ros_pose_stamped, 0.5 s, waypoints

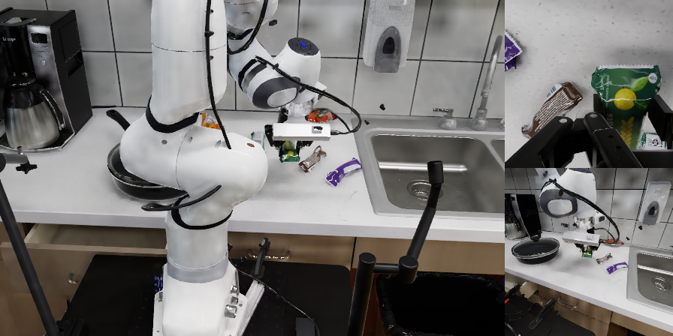R 458 -168 284, 32 4 -95, -12 99 1, 42. Camera -715 -143 950, 85 5 -52, 7 -100 1
pose: {position: {x: 0.4579, y: -0.1678, z: 0.2839}, orientation: {x: -0.059, y: 0.985, z: 0.012, w: 0.161}}
gripper: {position: 0.0419}

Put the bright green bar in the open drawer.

pose: {position: {x: 0.3267, y: -0.0464, z: 0.3004}, orientation: {x: -0.054, y: 0.998, z: 0.020, w: -0.012}}
gripper: {position: 0.0020}
